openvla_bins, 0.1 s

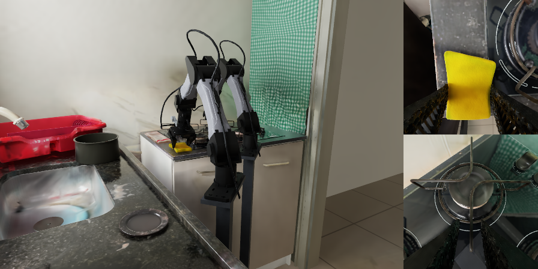R 75 -77 1665, 17 63 76, 96 6 -26, 37. L -98 51 1268, -15 83 54, 91 -10 40, 70. Camera 348, 0 -97 -23

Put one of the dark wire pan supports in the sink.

128 128 128 128 128 128 97 128 128 128 128 128 128 150
